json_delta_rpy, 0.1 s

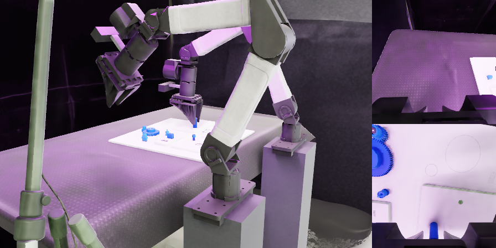R 344 -201 48, 8 1 -100, 13 -99 0, 38. L 311 266 199, 75 -1 -67, 0 -100 1, 28. Camera -328 951 382, 51 -82 -25, -85 -53 0

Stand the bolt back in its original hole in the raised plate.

{"right": {"position": {"x": -0.1, "y": -0.4, "z": 2.9}, "rotation": {"roll": 0.1, "pitch": -0.3, "yaw": 0.0}}, "left": {"grip": 0.37}}
